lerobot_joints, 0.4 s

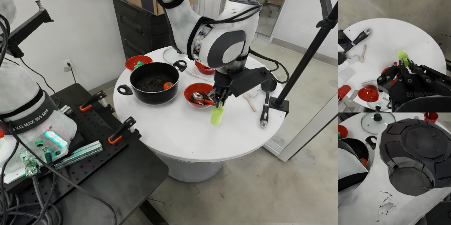R joints -53 38 21 -121 -31 156 -82, 492 -277 145, 3 -1 -100, -97 26 -3, 20. Camera 54 -466 614, 45 48 -75, 70 -72 -4
{"j1.pos": -53.0, "j2.pos": 38.2, "j3.pos": 20.6, "j4.pos": -121.0, "j5.pos": -31.3, "j6.pos": 156.1, "j7.pos": -82.4, "grip.pos": 22}

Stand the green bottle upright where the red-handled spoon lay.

{"j1.pos": -54.8, "j2.pos": 35.5, "j3.pos": 22.7, "j4.pos": -123.2, "j5.pos": -28.9, "j6.pos": 153.4, "j7.pos": -84.6, "grip.pos": 0}
